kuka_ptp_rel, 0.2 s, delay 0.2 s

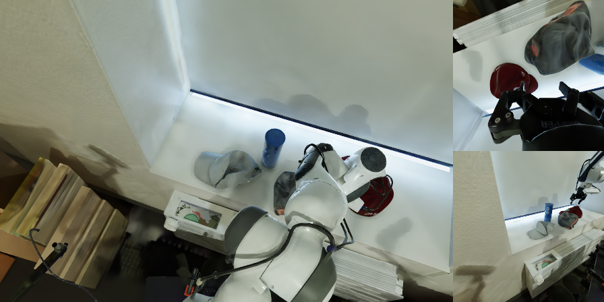R joints -30 17 -11 -119 17 149 -18, 490 -410 184, 22 -7 -97, 58 81 7, 88. Camera 35 1 1278, 46 0 -89, 2 -100 1

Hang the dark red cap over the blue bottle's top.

PTP_REL {A1 -0.88, A2 2.03, A3 -1.07, A4 3.30, A5 -1.06, A6 -1.04, A7 -0.22}
GRIP(87.2)
